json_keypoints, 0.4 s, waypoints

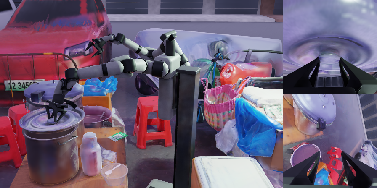R 626 20 528, 47 65 -60, 74 8 66, 60. L 375 699 348, 9 38 -92, -96 27 1, 51. Base. Camera -645 1765 999, 42 -84 -34, -90 -44 0
{"right": {"points": [569.3, -57.4, 599.8, 595.8, 17.0, 500.9, 655.5, 23.3, 554.2]}, "left": {"points": [364.0, 654.0, 458.2, 340.8, 709.0, 348.2, 409.1, 690.0, 347.2]}, "base": [0.0, 0.0, 0.000]}

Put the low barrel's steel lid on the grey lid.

{"right": {"points": [568.8, -56.7, 623.9, 595.3, 17.8, 525.2, 654.7, 24.2, 578.3]}, "left": {"points": [365.5, 654.1, 485.2, 362.9, 704.3, 375.3, 391.3, 696.4, 374.9]}, "base": [-0.1, 0.0, 0.000]}
